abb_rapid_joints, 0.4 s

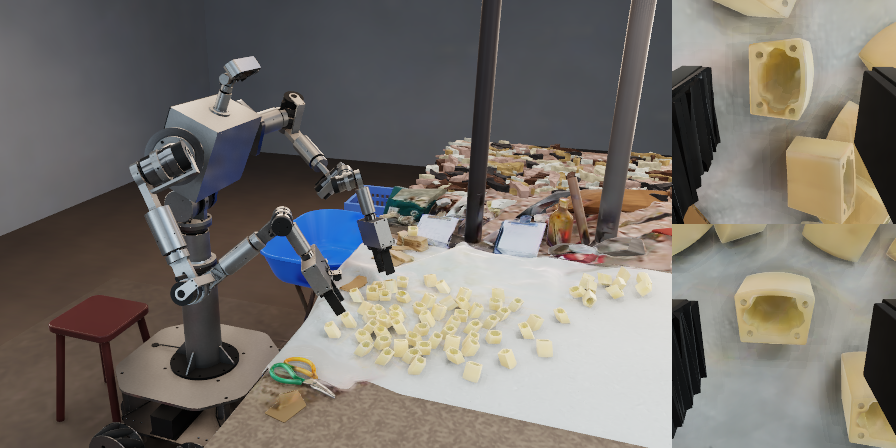R joints 142 -73 -81 -103 22 99 2, 455 -254 73, 46 19 -87, 39 -92 0, 56. L joints -1 99 -41 -50 -28 87 -110, 513 19 72, 34 -7 -94, 62 -74 28, 48. Camera 967 -1676 858, -32 88 -34, 94 34 0
T_ROB_R: MoveAbsJ [141.7,-73.5,-81.4,-102.8,22.1,99.5,1.6], vmax, fine, tool0;
T_ROB_R: g_MoveTo 55.9;
T_ROB_L: MoveAbsJ [-1.5,99.4,-41.3,-49.7,-28.2,86.6,-110.3], vmax, fine, tool0;
T_ROB_L: g_MoveTo 48.3;

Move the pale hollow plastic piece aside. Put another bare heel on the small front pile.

T_ROB_R: MoveAbsJ [142.0,-75.8,-84.0,-95.2,18.1,91.6,3.1], vmax, fine, tool0;
T_ROB_R: g_MoveTo 55.4;
T_ROB_L: MoveAbsJ [-1.6,101.8,-39.9,-39.4,-28.9,78.5,-107.9], vmax, fine, tool0;
T_ROB_L: g_MoveTo 41.2;
